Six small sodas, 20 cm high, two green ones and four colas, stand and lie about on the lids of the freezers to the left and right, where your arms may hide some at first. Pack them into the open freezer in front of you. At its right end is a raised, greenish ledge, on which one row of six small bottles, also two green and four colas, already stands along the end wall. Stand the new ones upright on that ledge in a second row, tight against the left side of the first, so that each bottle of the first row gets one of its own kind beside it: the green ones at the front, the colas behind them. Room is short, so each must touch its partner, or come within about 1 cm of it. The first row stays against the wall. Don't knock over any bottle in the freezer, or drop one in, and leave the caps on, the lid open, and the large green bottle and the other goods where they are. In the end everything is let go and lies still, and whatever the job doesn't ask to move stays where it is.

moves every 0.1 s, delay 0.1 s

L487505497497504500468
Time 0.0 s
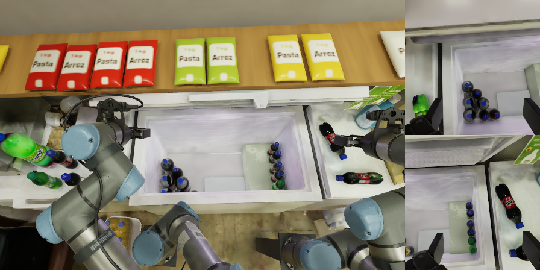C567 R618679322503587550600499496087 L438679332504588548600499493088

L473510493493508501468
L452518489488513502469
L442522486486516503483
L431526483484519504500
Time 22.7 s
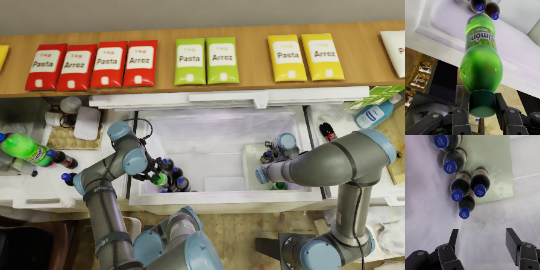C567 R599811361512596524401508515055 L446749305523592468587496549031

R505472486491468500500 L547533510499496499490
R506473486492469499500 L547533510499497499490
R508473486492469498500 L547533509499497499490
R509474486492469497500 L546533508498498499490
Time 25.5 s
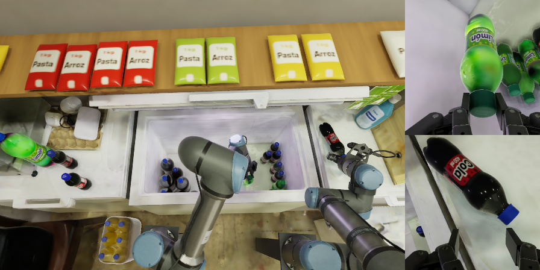C567 R652760329518584551593503462055 L564834321531585458582499558030

R523502493512469496500 L545534502
R521505495513470497500 L545534503498499499490
R519507495513471498500 L544534502498499499490
R517508497511474500500 L539530502
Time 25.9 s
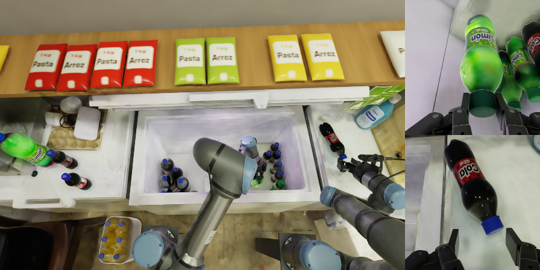C567 R660761326498575566600501501055 L581846323532584456581499558030

R514508497511478501500 L534527501498500500490
R510507498508483501500 L526521500
R508507498506487501500 L521517500
R505504500503493501500 L510509499
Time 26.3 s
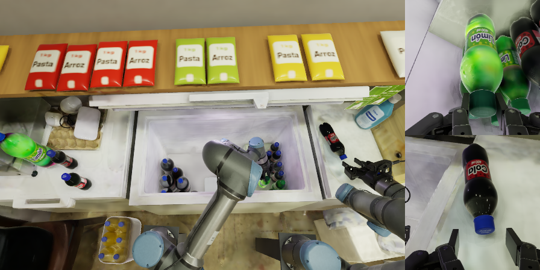C567 R665763326479566572596500528055 L593855324532583455581500558030

R503503500501497501500 L504504499
L500501497
L500501498
L500501498
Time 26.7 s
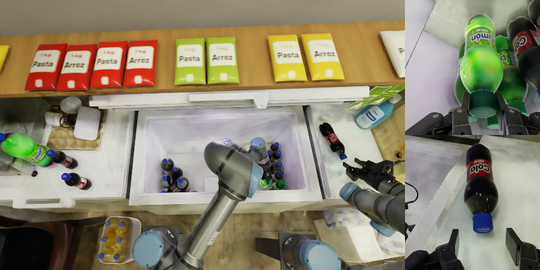C567 R666764325475564572595500533055 L594856324532583455581500558030

L500501498
L500501498
hold
hold
hold
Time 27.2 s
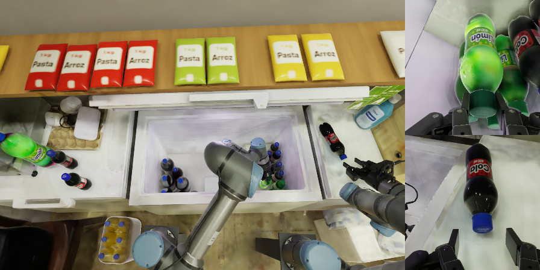C567 R666764325475564572595500533055 L594857323532583455581500558030

hold
R499504505 L504502498
R497509509 L507504496
R496514514 L512506495500500502490
R496515515 L514507494
R496514515 L515508494
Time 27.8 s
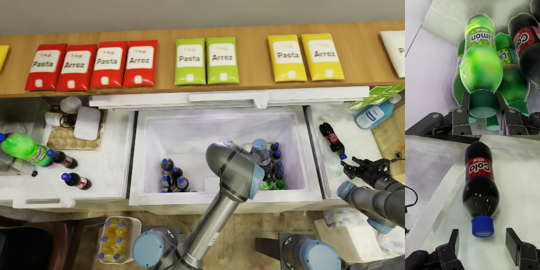C567 R665767329475564572595500533055 L597858322532583455581501558030

R496512513 L513508494501500501490
R496508509500499500492 L510506497
R497506507500499500492 L506505498
R498503504500500500464 L502503500500500500516
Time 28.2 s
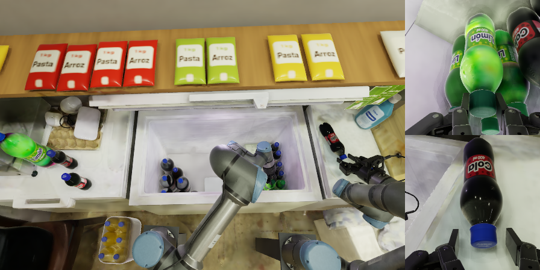C567 R664771333475564572594500533052 L602861320530584455581502558030

R499502502500500500471 L501502500500500500516
R500501500500500500472 L500500501500500500516
R500501500500500500487 L500500501500500500508
R500494499494500498489 L500495501
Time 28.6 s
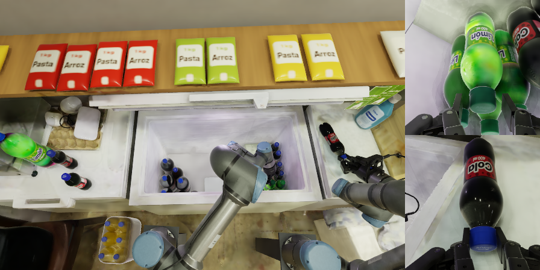C567 R664772334475564573594500533030 L602862319530584455581502558046

R500487498489500496489 L499490502
R501473496481500493489 L498478503
R502465495478500492490 L498469505
R503456491472500489490 L498468505
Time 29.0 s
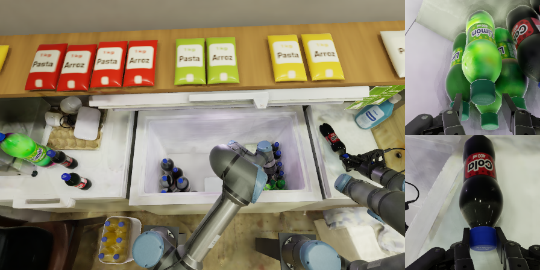C567 R664766333478576561594501533030 L601857320530584455581502558046

R504454488470500489490 L499472504
R506453484468500488490 L499484503
R507455481468500488490 L500492502
R508460477468500488490
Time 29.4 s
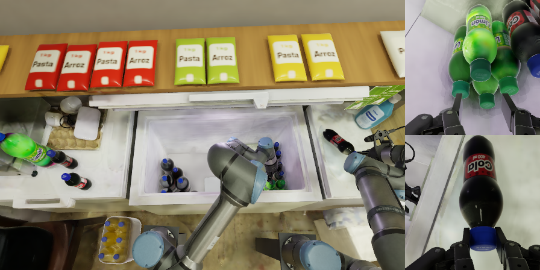C567 R666750328490596526594500533030 L601849321530584455581502558046

R508462475468500488490
R510468473469500489490
R510472472469500489490
R509475475474500491490
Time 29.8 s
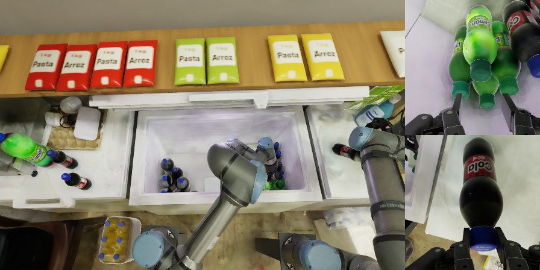C567 R668738320503599490594500533030 L601849321530584455581502558046

R507473479478500492490
R504473488488500495490
R502475495495500498490
R500485500
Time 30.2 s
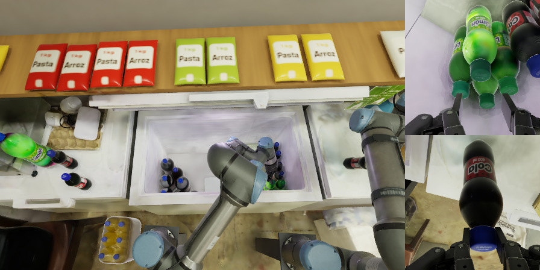C567 R671728312513592462594500533030 L601849321530584455581502558046

R500492500
hold
hold
hold
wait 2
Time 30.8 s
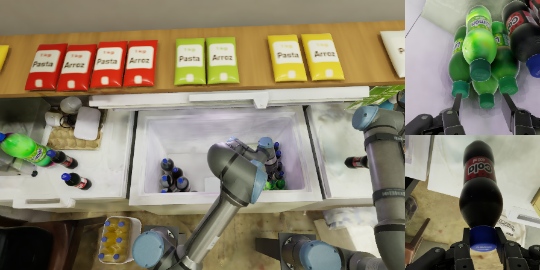C567 R671725312513592462594500533030 L601848321530584455581502558046

hold
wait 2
R491499497500498499490 L487493499501500500510
R482498493500496499490 L475486498501501501510
R467498489499493499490 L457475496502501501510
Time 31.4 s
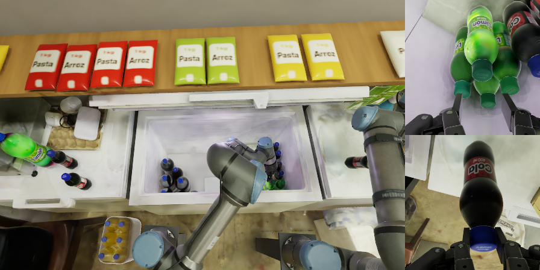C567 R670725311514592463594500534030 L599847321530584455581502558051

R461498486499491500490 L449470495502501501500
R452500486499489499490 L438464495502501501500
R449502486499489499490 L435462495503502502500
R447508490499489499490 L432460495503502502500
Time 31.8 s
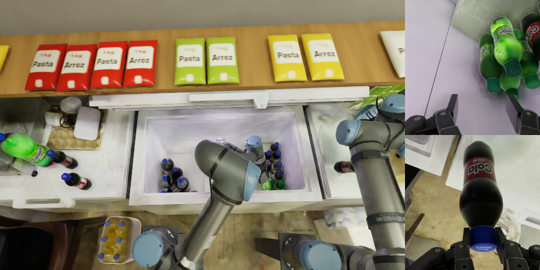C567 R657724307518591464590499543030 L582838320529586457582501557056

R447512491499490499490 L432460494503502501500
R449518494499490499490 L432460494502502501500
R450522496500490499490 L432461493503502501500
R453528500499490499490 L432461494503502502500
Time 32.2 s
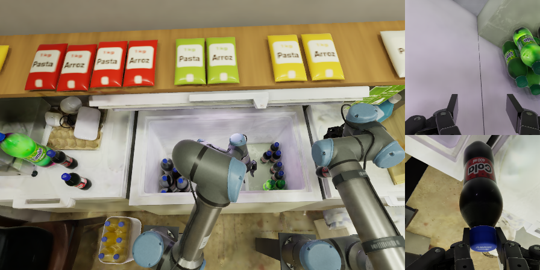C567 R636729304525590466582499557030 L554821317526588459584501555056

R454531502499491498490 L432461494503502501500
R459536506499492498490 L432460494502502502500
R462540508499493498490 L432460493503502501500
R468544511499494499490 L432461493503502502500
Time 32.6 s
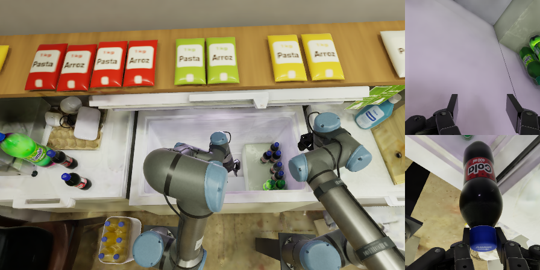C567 R621738305530590468576497565030 L532808316523589462585500553056

R472546513498496499490 L432461493503502501500
R477548515498497499490 L432461493502502501500
R479549517498498498490 L432461493502502501500
R482550518498498498490 L432461492503502501500
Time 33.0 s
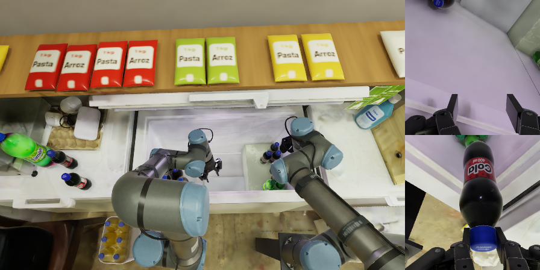C567 R610756311534589468572498570030 L504791313521591465586500550056

R484550519 L432461492503502501500
R487550520498500498490 L432461491503501501500
R487550521 L432462491502501502500
R488550522498501498490 L432462491503502502500
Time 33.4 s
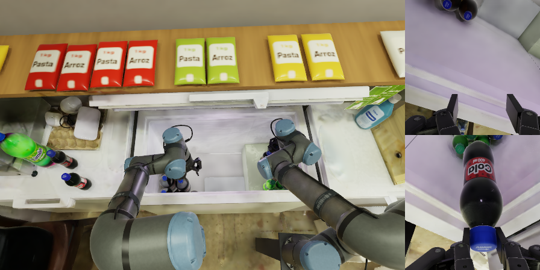C567 R604774318536587467571497570030 L479777311518593468587499549056

R488550522498501499490 L432462492502502501500
R489550521497501498490 L431462493503502501500
R490550521497501498490 L431462493
R491551520498501498490 L431462493502502501500
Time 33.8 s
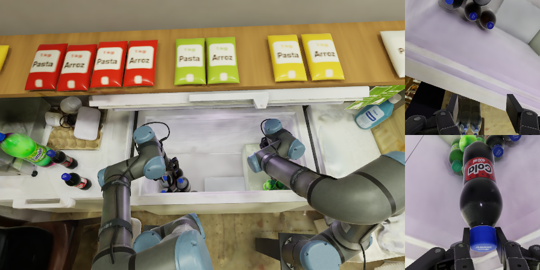C567 R600792326537586465572498570030 L453763308516594471588499547056

R491551520498501499490 L432461493502502501500
R492552518498502499490 L431462494502502501500
R492552518497502499490 L431462495502502500500
R494554515498502498490 L430464497500502500500
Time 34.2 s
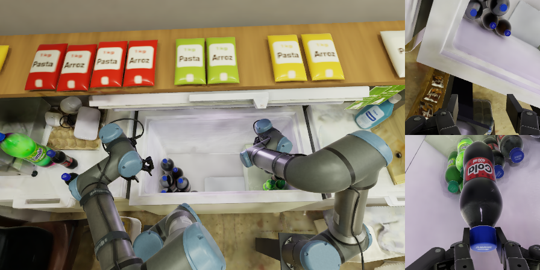C567 R596811334538584462573498569030 L428748306514595473590499544056

R495554514498501498490 L431464498500503500500
R497555509498501498490 L430466500498503500500
R497555507497502499490 L429467501498503499500
R500555501497502499490 L428470503496502499500
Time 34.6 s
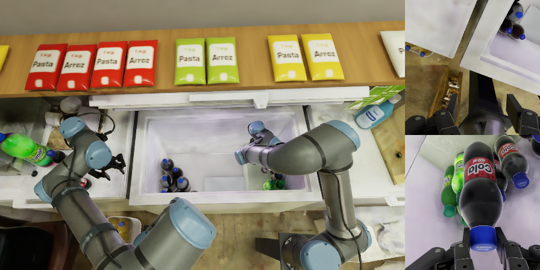C567 R594830339539582459574499568030 L402735306513595472591500541056

R501555499497502499490 L427472504496502498500
R503548495498501498490 L427478504496503498500
R503543495498501499490 L426483504496503498500
R503532494498501499490 L434493503496503499500
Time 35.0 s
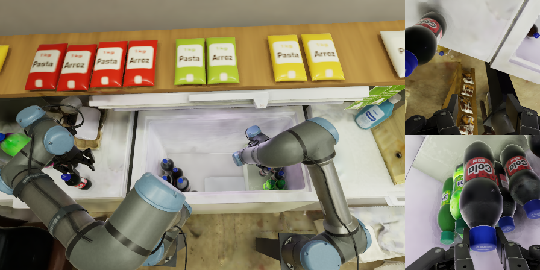C567 R595849339539581456575499566030 L375725307514593467592500538056

R502526495 L441500502496502499500
R501514496 L456507500497502498500
R501507497 L464508500498501498500
R500502498 L482506500
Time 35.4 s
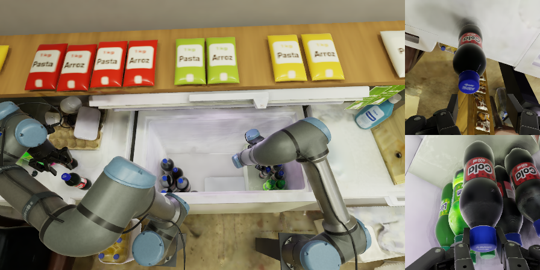C567 R595856338540580455575500566030 L355724308514592463593500536056

R500502498 L493503500
R501501498
hold
hold
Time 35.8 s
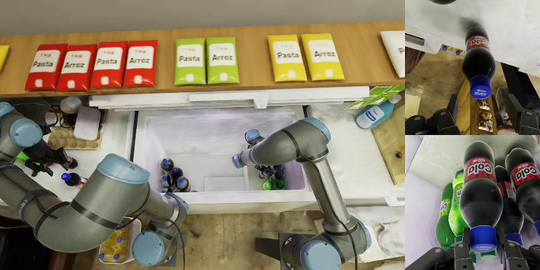C567 R595857338539580454576500566030 L351725308515591462593500536056

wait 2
R504503498 L500507498
R507505496 L501512495
R512507494499500500490 L502518492
R513507493 L503519491
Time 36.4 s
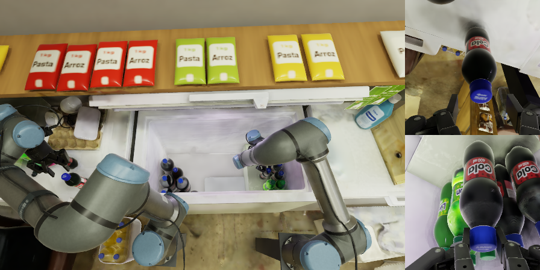C567 R597858337539580454576500565030 L352728307515591462593500536056

R514508494 L503518491
R513509494 L502515492
R509507496 L501510494500500500492
R506506497 L501507496500500500492
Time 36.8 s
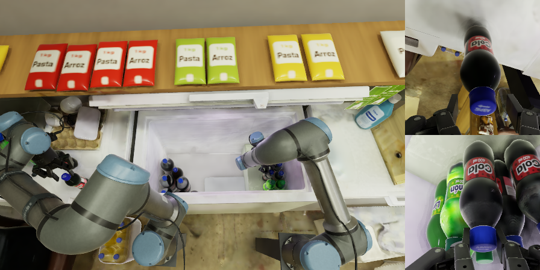C567 R601861335539579454576501565030 L353734304515591462593499536056

R502503499499500500516 L501504498500500500464
R502503500499500500516 L500502499500500501471
R500501500499500500516 L499500499500500501472
R500501500500500500509 L500500499500500500486
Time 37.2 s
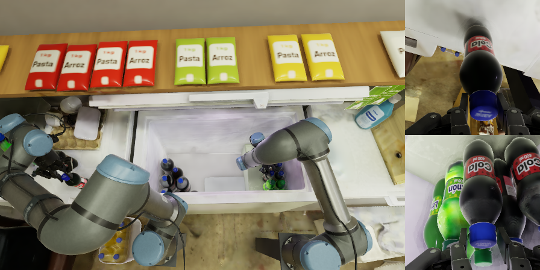C567 R602862334539579453576501565041 L353736303515591462593500535032

R499495500 L500495500500500500490
R499490501 L500491500500500500490
R498478503 L499483500500500500490
R497470504 L499477500
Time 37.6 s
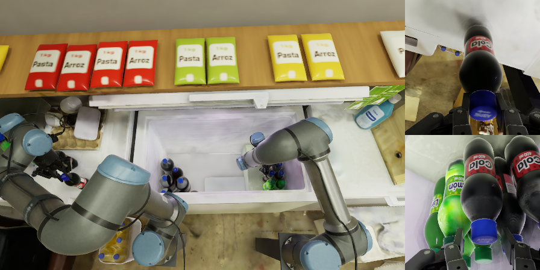C567 R602860334539579453576501565046 L353734303515591462594500535030

R496469504 L499478500
R496473504 L500483500
R498484503 L500491500
R499492502 L500495500
